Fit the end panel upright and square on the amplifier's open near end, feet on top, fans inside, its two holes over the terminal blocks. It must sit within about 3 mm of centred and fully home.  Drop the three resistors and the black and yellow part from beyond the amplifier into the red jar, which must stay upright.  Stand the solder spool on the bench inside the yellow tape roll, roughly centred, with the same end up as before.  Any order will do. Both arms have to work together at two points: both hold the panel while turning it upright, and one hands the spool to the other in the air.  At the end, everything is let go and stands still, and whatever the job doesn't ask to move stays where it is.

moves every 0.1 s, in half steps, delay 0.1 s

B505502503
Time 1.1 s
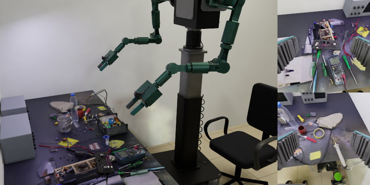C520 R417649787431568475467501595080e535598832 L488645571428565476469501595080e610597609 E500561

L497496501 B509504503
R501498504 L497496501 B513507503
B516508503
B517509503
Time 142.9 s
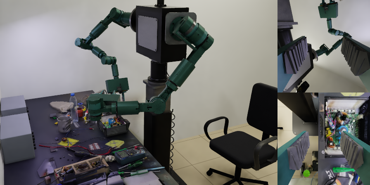C520 R465687697516592465410499456048e401598766 L459630600508499600400500508051e521621531 E500561

done
